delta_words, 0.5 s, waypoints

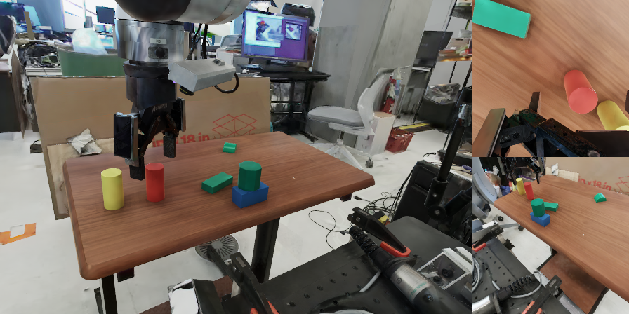R -115 214 419, 0 100 0, -32 0 -95, 83. Camera 273, 4 40 92, 100 -9 0

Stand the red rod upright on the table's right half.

R close 53
